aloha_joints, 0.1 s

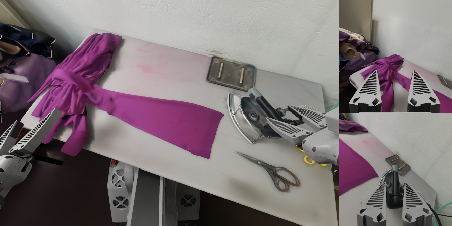R joints -126 -34 57 -154 22 -59 34, 230 -419 161, 71 5 -70, 39 -86 34, 60. L joints 141 -18 -10 -168 -17 30 -11, 214 267 196, 94 1 -35, 12 -95 29, 119. Base. Camera 76 -72 552, 39 -2 -92, -2 -100 2
[2.468, -0.306, -0.178, -2.933, -0.295, 0.525, -0.197, 0.99, -2.200, -0.597, 1.001, -2.694, 0.380, -1.025, 0.595, 0.50, 0.000, 0.000, 0.000]

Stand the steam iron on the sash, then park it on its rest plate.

[2.468, -0.306, -0.178, -2.933, -0.295, 0.525, -0.197, 0.99, -2.192, -0.606, 0.983, -2.684, 0.377, -1.025, 0.585, 0.50, 0.000, 0.000, 0.000]
